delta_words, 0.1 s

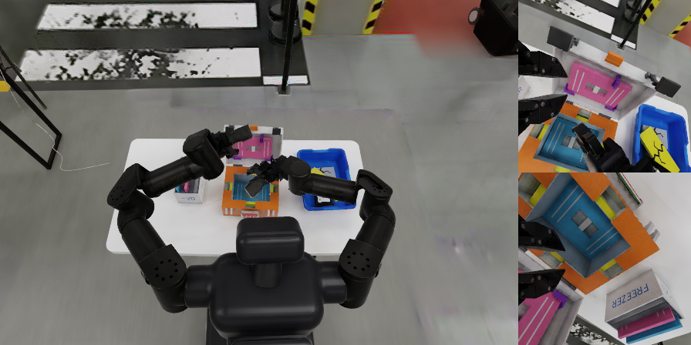R -7 1169 637, -40 85 35, -64 -53 56, 27. L -79 1009 677, 25 83 51, 34 41 -84, 25. Camera 1339, 2 87 49, 100 -2 0

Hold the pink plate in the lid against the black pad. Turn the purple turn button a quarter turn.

R up 3 near 2 cw 8 tipleft 8 open 1 L right 20 down 1 away 2 tipnear 1 ccw 9 tipright 5 close 1
